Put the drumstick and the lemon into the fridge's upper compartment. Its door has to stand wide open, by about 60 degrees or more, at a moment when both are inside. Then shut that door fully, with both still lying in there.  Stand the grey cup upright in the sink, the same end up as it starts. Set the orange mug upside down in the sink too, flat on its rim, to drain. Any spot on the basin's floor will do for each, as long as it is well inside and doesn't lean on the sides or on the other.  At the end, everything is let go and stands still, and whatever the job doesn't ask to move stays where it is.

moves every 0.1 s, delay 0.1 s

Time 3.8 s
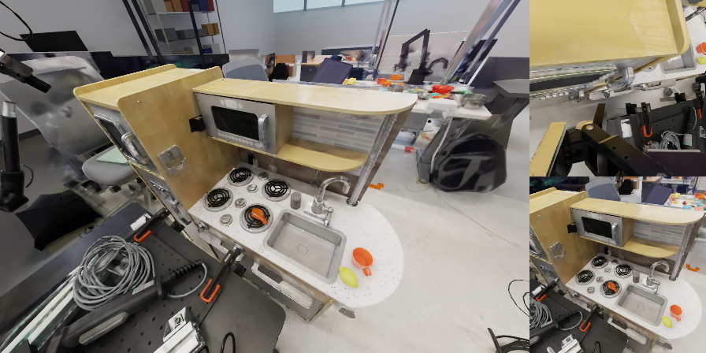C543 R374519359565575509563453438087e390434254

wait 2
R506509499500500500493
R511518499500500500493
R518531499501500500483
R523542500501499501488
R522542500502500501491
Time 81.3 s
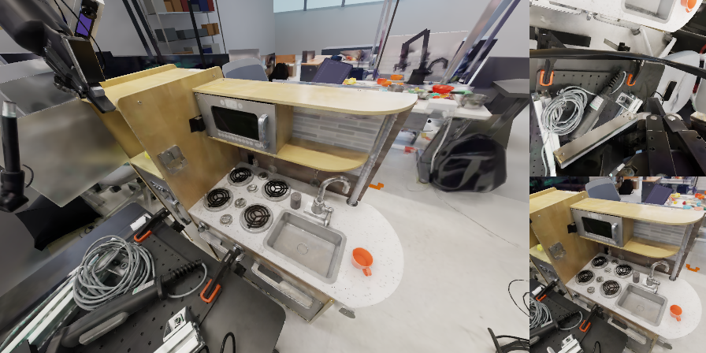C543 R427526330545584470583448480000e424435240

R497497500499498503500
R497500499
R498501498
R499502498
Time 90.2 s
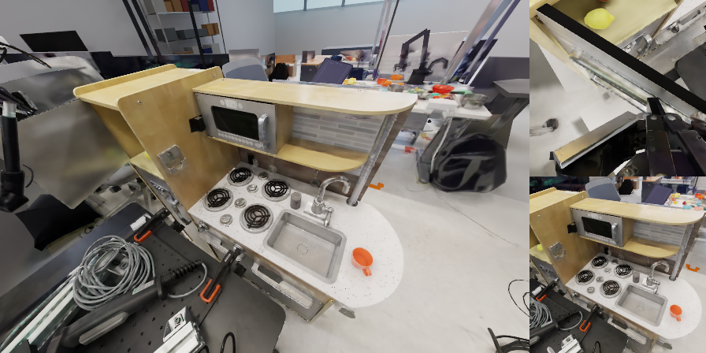C543 R348545360540591512543493410000e389438264

R553498490500489499500
R555498494500488499500
R547498495500490499500
R548497501501489499500
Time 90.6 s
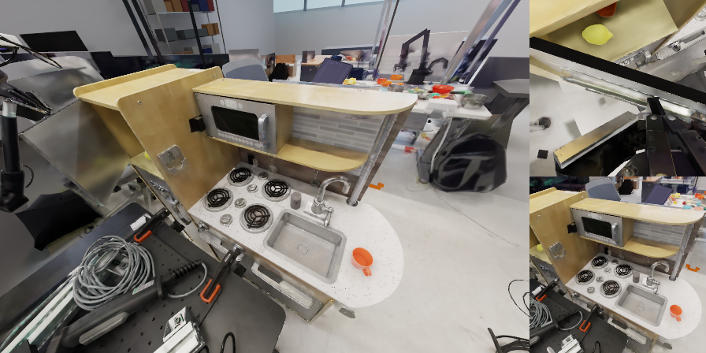C543 R360545361538591517554492416000e392435257

R548497506501488499500
R541497505501489500500
R542497511501489499500
R542497516501488499500
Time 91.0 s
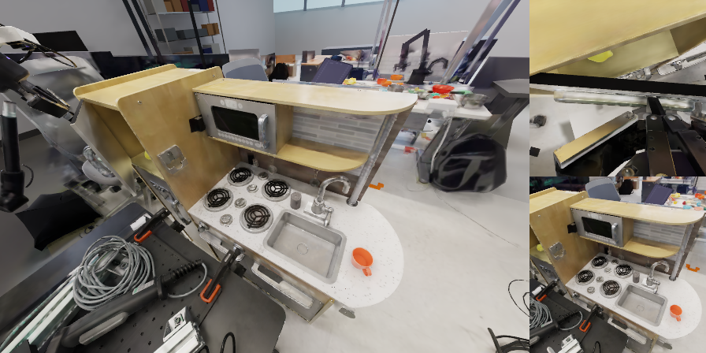C543 R371545364535591521564493423000e393434253

R538497518501489499500
R535498518501491498500
R527498513501493498500
R520500509500495498500
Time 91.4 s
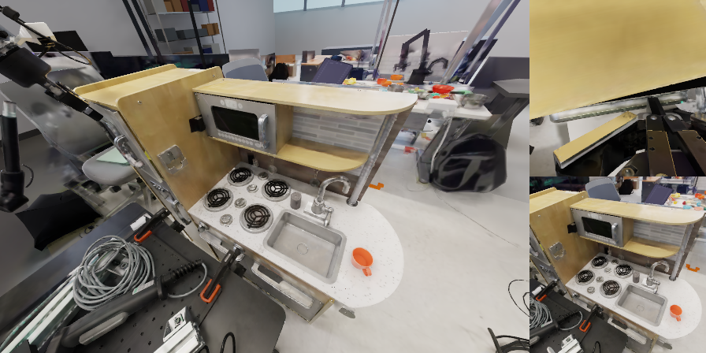C543 R380544370533591525571493430000e395434253

R513501505500497499500
R509502503
R508502503
R508502503
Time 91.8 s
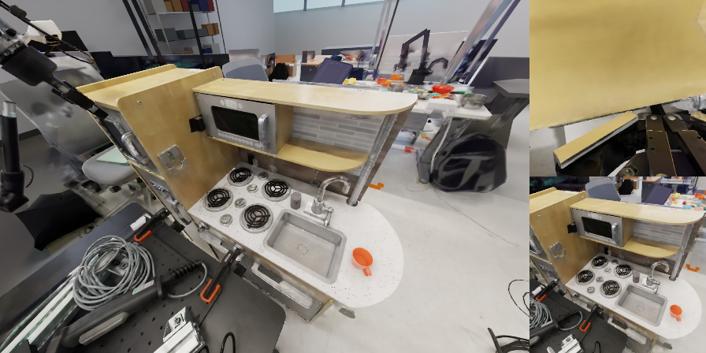C543 R382544371533591526574492433000e396434253

R508502503
R508502503
R508502503
R508501503
R506499500
R505496498
R502491493
R500486488
R499475481
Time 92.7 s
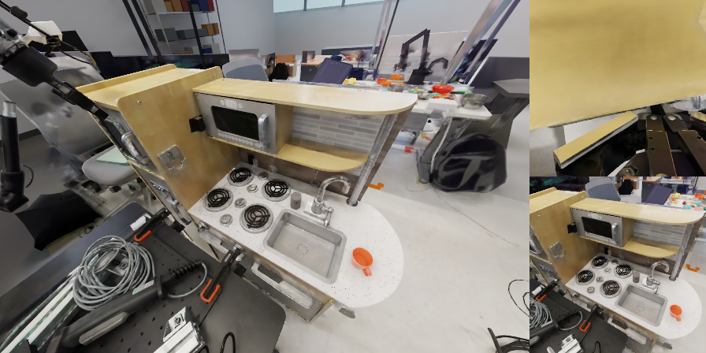C543 R382544371533591526574492433000e395433252

R497466474
R502452465500502501500
R508442457500504501500
R521437449500507503514
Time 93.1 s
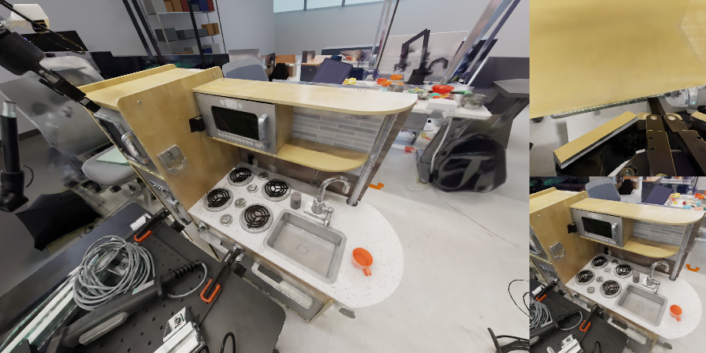C543 R382536369531591527574494433000e394432245

R531439443499509506505
R536460442499512508516
R537481445499513510507
R535499449498513511510
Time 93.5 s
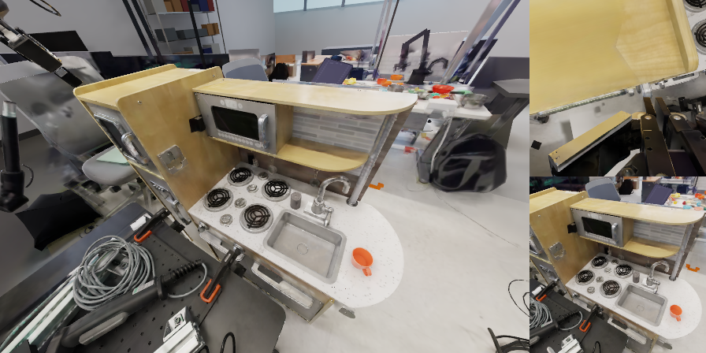C543 R393519359529592526568499427013e392431228

R522507459498510509500
R521510462498510510513
R521512464499511511513
R526513463499512512511
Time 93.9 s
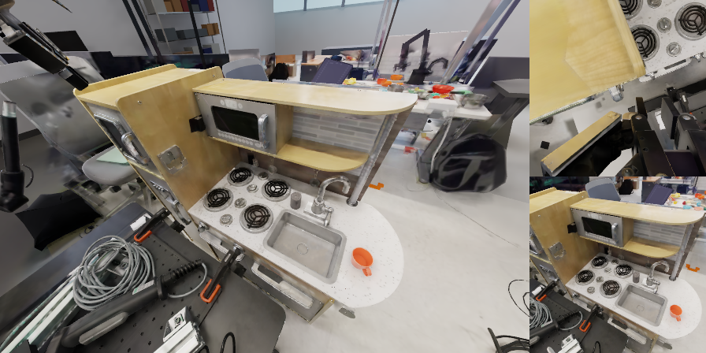C543 R404520350525594522559503419026e392432219

R519510469500510510500
R520510470501510510514
R522510469501511511514
R527512467501512512510
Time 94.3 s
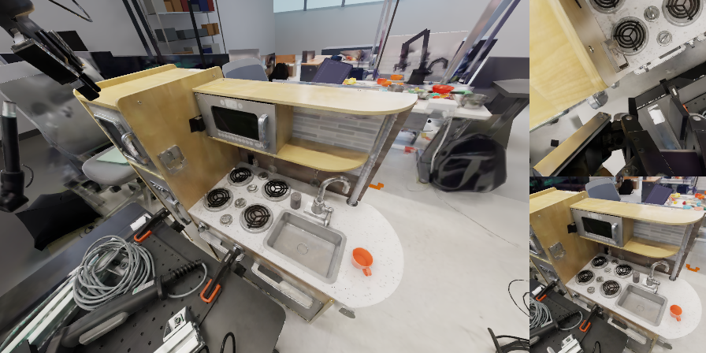C543 R413523343519596519549507413040e393432215

R521510472501510510500
R521510472501510511513
R520511472501511511514
R524512470501512513514
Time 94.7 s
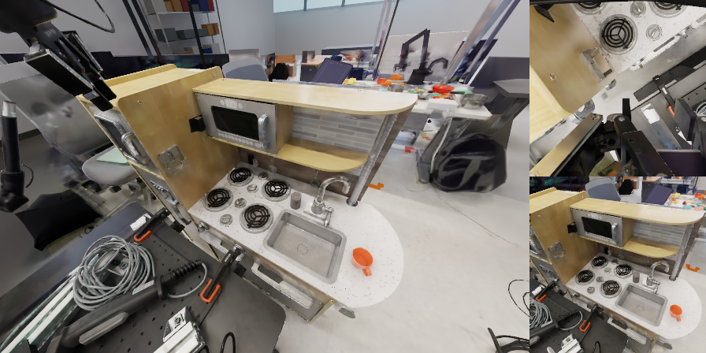C543 R424526337513598517538511408051e394433212

R518510474502510511500
R519510474502510511513
R518510475502510511513
R518510475502510511510
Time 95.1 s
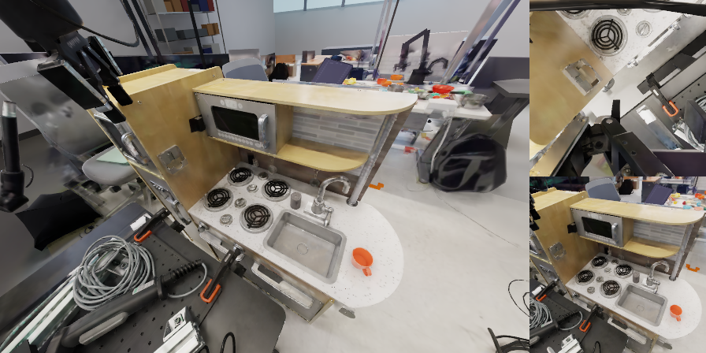C543 R434529330506598517527515405068e395433210

R516509477502509510500
R505506484501506508500
R501505487501505507510
R498504489501504507510
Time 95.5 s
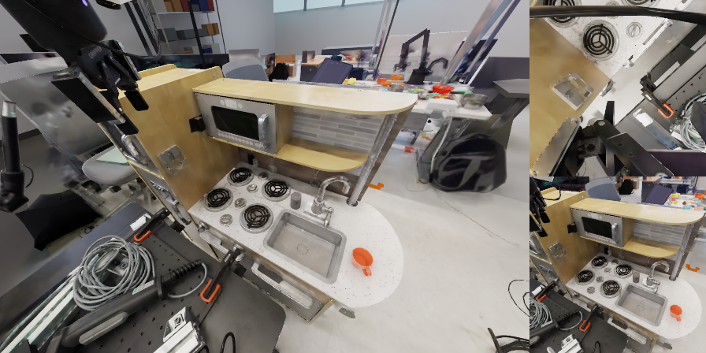C543 R442532325501598517517517403074e396434209

R499504488501504507507
R499505488501504507500
R497504489501503507500
R495504491501503506500
